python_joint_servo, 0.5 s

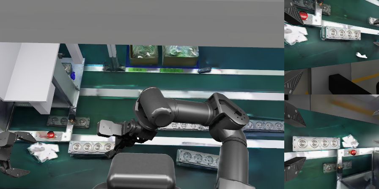R joints -71 -19 66 -120 -108 79 -30, 255 135 176, -1 52 -85, 100 2 0, 78. L joints 88 56 82 -118 26 -8 -86, 190 422 169, 0 -50 -87, -100 0 0, 108. Camera -7 -16 1155, 45 2 -90, 4 -100 -1
right.servo_j([-1.245, -0.327, 1.143, -2.096, -1.893, 1.383, -0.526])
right.gripper.move(0.078)
left.servo_j([1.531, 0.972, 1.432, -2.068, 0.447, -0.140, -1.496])
left.gripper.move(0.108)

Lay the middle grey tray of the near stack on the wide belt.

right.servo_j([-1.346, -0.297, 1.343, -2.059, -1.812, 1.174, -0.438])
left.servo_j([1.533, 0.973, 1.433, -2.068, 0.448, -0.141, -1.495])
